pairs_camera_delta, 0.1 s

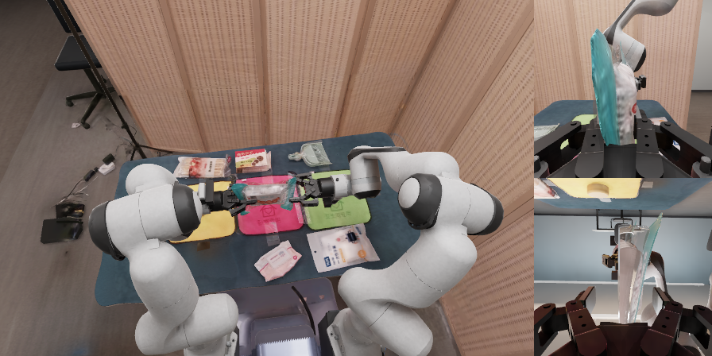R 89 50 1113, -99 10 -6, 12 82 -56, 64. L -57 73 1106, 99 -10 5, 11 82 -56, 23. Camera 1182, -1 -57 -82

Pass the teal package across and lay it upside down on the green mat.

R: position x=-15 y=+7 z=-1 rotation rx=-0.1 ry=+0.7 rz=-0.1 grip=-1 | L: position x=+0 y=+0 z=+0 rotation rx=+0.1 ry=+0.0 rz=+0.0 grip=-23
